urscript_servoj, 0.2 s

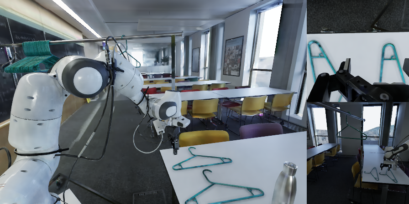R joints -35 17 26 -115 -9 132 36, 591 -99 190, 1 1 -100, 64 77 1, 87. Camera -33 -526 670, 72 65 -25, 66 -75 -4
servoj([-0.6042, 0.3018, 0.4544, -2.0150, -0.1491, 2.3023, 0.6244])
rq_move(2)

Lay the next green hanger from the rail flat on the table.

servoj([-0.6031, 0.3078, 0.4531, -2.0083, -0.1510, 2.3000, 0.6258])
rq_move(0)
